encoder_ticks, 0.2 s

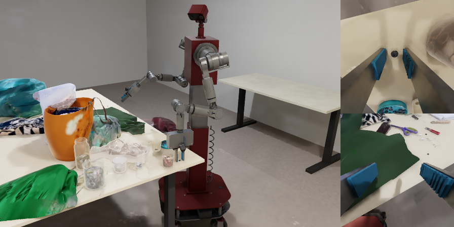R joints 115 -87 72 77 -6 -53 -158, 525 -376 108, 76 0 -65, 0 -100 0, 74. L joints -75 -83 76 -119 -9 106 -96, 193 509 15, 0 1 -100, 97 26 0, 30. Torso joints 305. Base. Head 51 47. Camera 436 2016 843, -12 -93 -34, -99 12 0
3353,1059,2866,2926,1977,1443,246,74,1189,1099,2918,695,1941,3250,956,30,305,0,0,2048,2627,2582

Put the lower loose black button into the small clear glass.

3353,1059,2866,2926,1977,1443,246,74,1189,1099,2918,701,1941,3243,957,30,305,0,0,2048,2626,2582
